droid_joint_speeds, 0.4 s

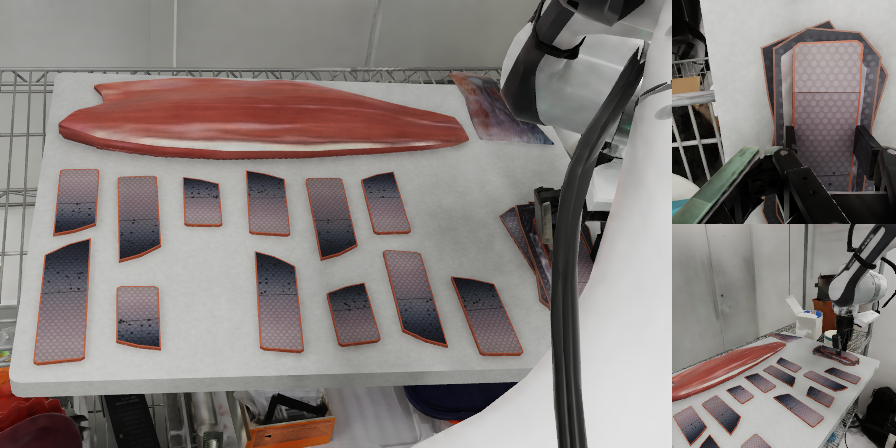R joints -20 49 -6 -94 5 143 -26, 612 -286 58, -1 -2 -100, 4 100 -2, 46. Camera -126 180 744, 74 -18 -64, -13 -98 13

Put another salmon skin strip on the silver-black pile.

[0.01, 0.01, -0.02, 0.01, 0.01, -0.01, -0.01, 0.94]
